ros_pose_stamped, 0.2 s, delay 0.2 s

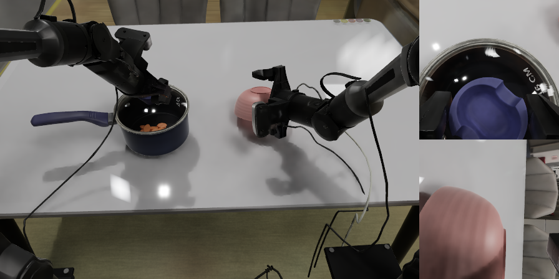R 421 -93 74, 77 48 -43, 43 11 89, 92. L 381 152 124, 49 -26 -83, -46 -89 0, 58. Camera -148 16 548, 68 2 -73, 0 -100 -2
right_pose: {position: {x: 0.4206, y: -0.0927, z: 0.0738}, orientation: {x: 0.459, y: 0.711, z: 0.482, w: 0.228}}
right_gripper: {position: 0.0922}
left_pose: {position: {x: 0.3811, y: 0.1520, z: 0.1240}, orientation: {x: 0.930, y: -0.225, z: 0.283, w: 0.070}}
left_gripper: {position: 0.0584}

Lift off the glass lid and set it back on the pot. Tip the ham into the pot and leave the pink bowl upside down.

right_pose: {position: {x: 0.4215, y: -0.0961, z: 0.0737}, orientation: {x: 0.483, y: 0.695, z: 0.486, w: 0.218}}
right_gripper: {position: 0.0925}
left_pose: {position: {x: 0.3805, y: 0.1519, z: 0.1233}, orientation: {x: 0.931, y: -0.226, z: 0.279, w: 0.068}}
left_gripper: {position: 0.0716}
